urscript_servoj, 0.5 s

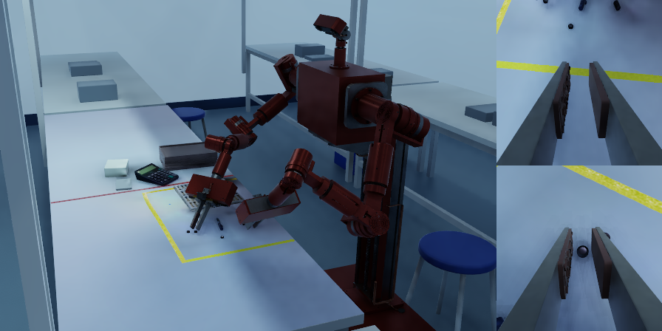R joints 151 -103 -138 -51 31 58 9, 541 64 25, 55 45 -71, 62 -78 -1, 15. L joints -115 -64 100 -107 -73 98 47, 431 296 117, 10 -70 -71, -99 -14 0, 15. Camera 944 1676 839, -32 -88 -34, -94 34 0
servoj([2.6284, -1.7911, -2.4120, -0.8960, 0.5370, 1.0070, 0.1542]) # right
rq_move(214) # right
servoj([-2.0120, -1.1224, 1.7450, -1.8623, -1.2749, 1.7029, 0.8284]) # left
rq_move(215) # left

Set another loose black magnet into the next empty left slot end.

servoj([2.6267, -1.7932, -2.4146, -0.8811, 0.5373, 0.9937, 0.1523]) # right
rq_move(216) # right
